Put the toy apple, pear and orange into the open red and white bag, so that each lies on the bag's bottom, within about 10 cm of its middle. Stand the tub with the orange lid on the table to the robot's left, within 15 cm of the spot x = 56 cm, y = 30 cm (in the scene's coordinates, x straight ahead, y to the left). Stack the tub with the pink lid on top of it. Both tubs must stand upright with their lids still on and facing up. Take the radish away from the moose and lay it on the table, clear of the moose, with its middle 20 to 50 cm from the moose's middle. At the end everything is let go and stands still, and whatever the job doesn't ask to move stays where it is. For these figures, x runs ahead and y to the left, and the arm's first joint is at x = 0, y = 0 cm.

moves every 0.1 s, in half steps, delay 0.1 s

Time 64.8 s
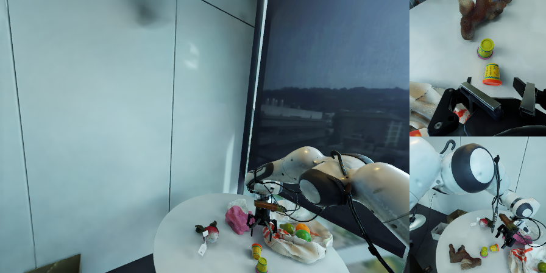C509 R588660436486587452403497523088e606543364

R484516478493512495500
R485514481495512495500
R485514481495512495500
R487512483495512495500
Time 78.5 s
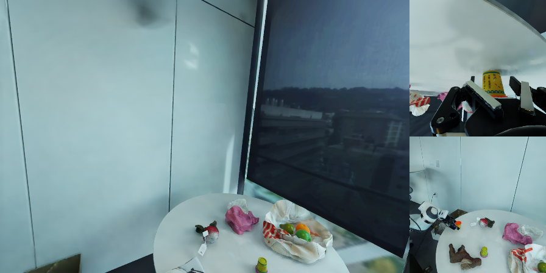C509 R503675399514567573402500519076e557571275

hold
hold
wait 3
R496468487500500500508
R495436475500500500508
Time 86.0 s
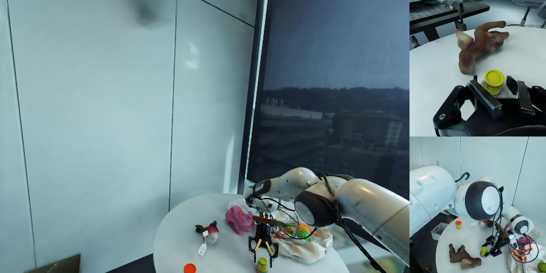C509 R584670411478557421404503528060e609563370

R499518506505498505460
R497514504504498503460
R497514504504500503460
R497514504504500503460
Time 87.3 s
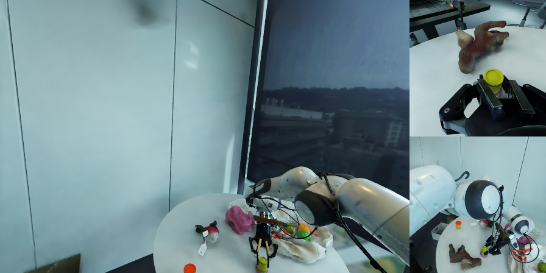C509 R584669412477558422404500528042e609561369

R501456494
R504474489
R506484489
R506486489
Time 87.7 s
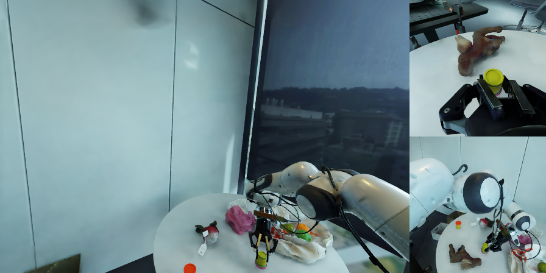C509 R583664413476559423404499529042e609557369

R505486493
R505486497
R504488499
R504492499
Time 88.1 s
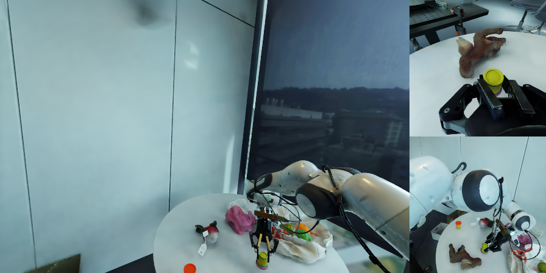C509 R583663412476559423404499529042e608556368

R504498499
hold
hold
hold
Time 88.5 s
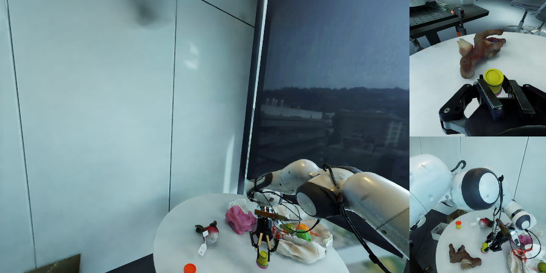C509 R584662412477559423404499528042e608555368

hold
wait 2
R491504504514502493490
R482508507527504485490
R474508509541506478490
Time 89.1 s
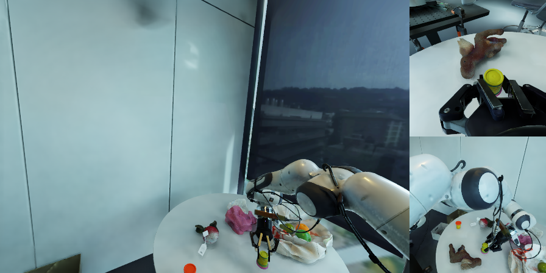C509 R584663412478561424404500528042e607553367

R469502504548508475490
R467494500550512473490
R470492496550514475490
R475492495550516475490
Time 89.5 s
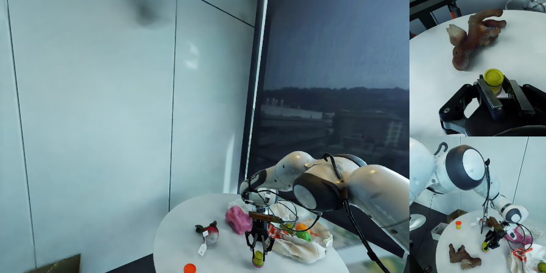C509 R580665415484576437404504528042e600544361

R478494496550516475490
R482496498550516475490
R482496500551516478490
R481496502551516478490
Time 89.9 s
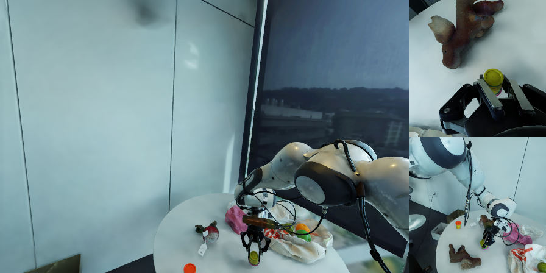C509 R574666416494592461406508534042e591532348

R483494505551516478490
R482492507552516476490
R482492511554514476490
R481492513553514478490
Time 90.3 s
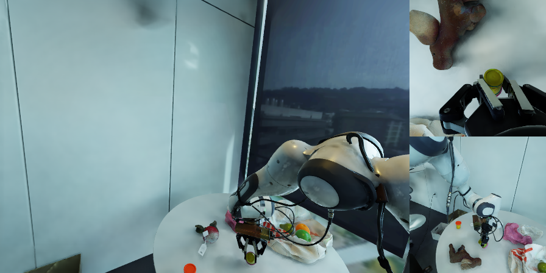C509 R571667416502598482408509539042e585527338

R479492514553514478490
R480492516553514478490
R481494523556514476490
R482498527556512476490
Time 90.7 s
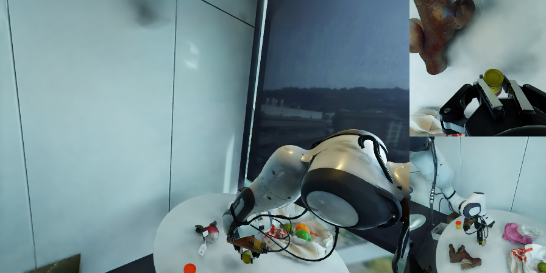C509 R567667416513599505411510545042e577526325

R480502531558512477490
R479502535558512475490
R478502538560510475490
R475500542560508475490
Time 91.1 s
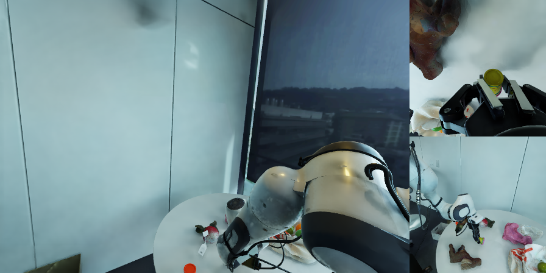C509 R564668416527592529415509552042e566535309

R473500545562508476490
R471504545558506477490
R466508548553504480490
R471516545542502486490
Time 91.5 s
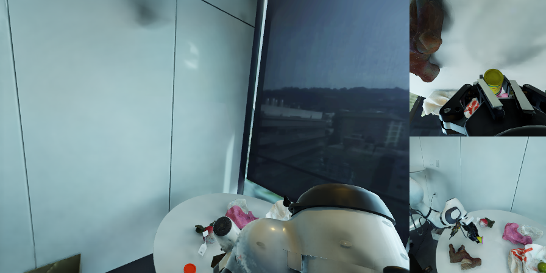C509 R562669416539579548418506558042e558551294

R476518540531502490490
R481518535522502494490
R482510531515502497490
R481508525510502500490
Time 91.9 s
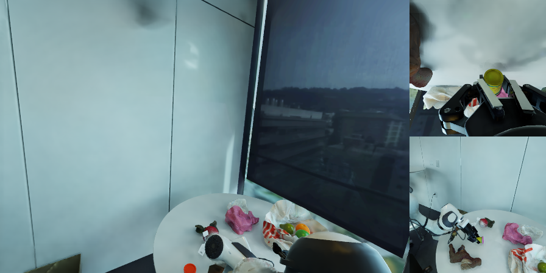C509 R561672419544569557419503558042e555565287

R480510520508502502490
R478510516505502503490
R481510515
R481510513
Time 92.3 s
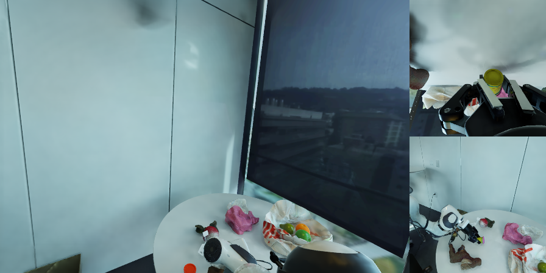C509 R560673420544567559419502558042e555568286

R484510511
R482510511
R482510511504502503540
R482508511504502503540
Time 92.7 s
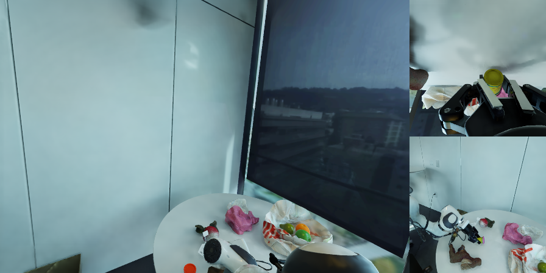C509 R560673420545567559419502558042e555568286

R482508511503502505540e499504514
R484508511503502505539e499502514
R486508509502500502530
R490508508500500502521
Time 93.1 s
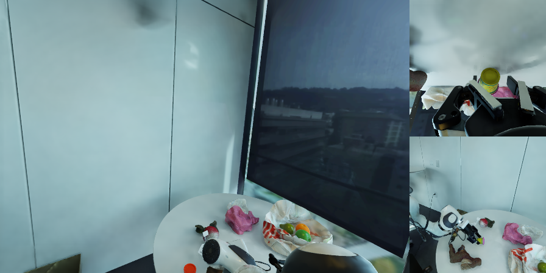C509 R559673421544567560419501559071e555569287

R495508505500500502512
R498506502
R500504498
R501502496
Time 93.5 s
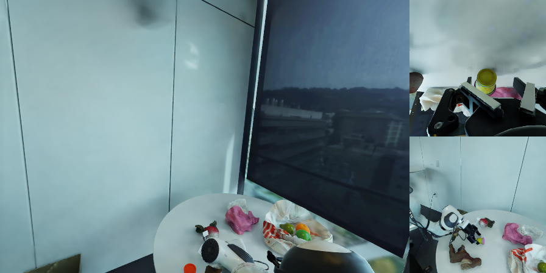C509 R558674422544567560419500559088e555569288

R499500496
hold
hold
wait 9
R502498498
